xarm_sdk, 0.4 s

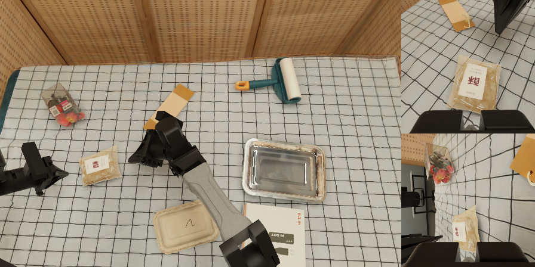R 469 199 73, 24 82 -51, 0 -53 -85, 0. L 426 396 60, 43 -62 -66, -84 -54 -4, 0. Camera 244 -14 871, 37 1 -93, 2 -100 -1
right.set_servo_cartesian([469.4, 199.4, 72.8, -121.1, -7.3, -12.1])
right.set_gripper_position(0)
left.set_servo_cartesian([426.3, 396.4, 60.4, -176.5, -48.6, -60.2])
left.set_gripper_position(0)

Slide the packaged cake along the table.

right.set_servo_cartesian([458.8, 198.2, 41.8, -124.4, -3.1, -11.6])
left.set_servo_cartesian([417.5, 391.4, 44.2, -182.9, -49.7, -55.3])
